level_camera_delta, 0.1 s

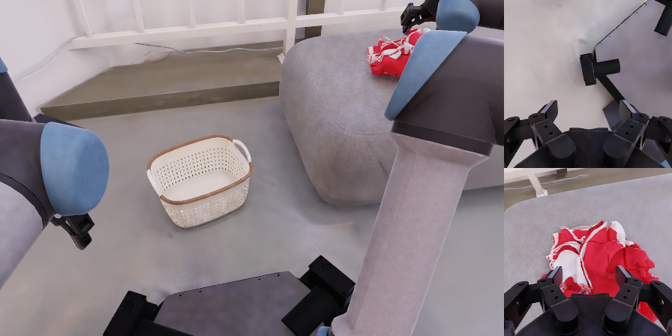R 445 464 972, 2 85 53, 100 1 -5, 75. L -288 486 348, 5 100 -4, 89 -6 -46, 85. Camera 965, 0 71 71, 100 0 0

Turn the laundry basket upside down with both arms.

R468452475499496498494 L493521538501489491493
